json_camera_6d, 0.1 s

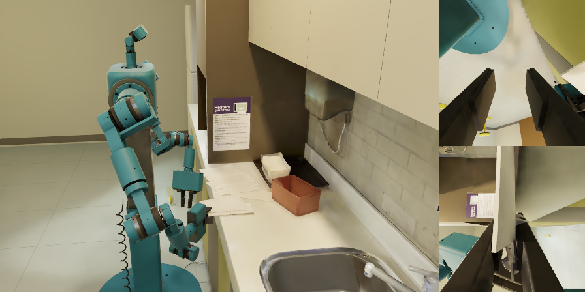R -49 285 1778, 40 -31 86, 0 94 34, 10. L -152 271 1850, -6 100 -1, 89 5 -45, 30. Camera 884, 0 -94 -34
{"right": {"position": [-0.049, 0.285, 1.778], "rotation": [0.916, 0.139, -0.377, -0.001, 0.939, 0.344], "gripper": 0.010}, "left": {"position": [-0.152, 0.271, 1.850], "rotation": [0.446, 0.038, 0.894, 0.893, 0.051, -0.448], "gripper": 0.030}}

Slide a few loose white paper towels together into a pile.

{"right": {"position": [-0.049, 0.285, 1.778], "rotation": [0.915, 0.139, -0.378, 0.000, 0.938, 0.346], "gripper": 0.008}, "left": {"position": [-0.148, 0.275, 1.839], "rotation": [0.440, 0.037, 0.897, 0.896, 0.052, -0.442], "gripper": 0.029}}
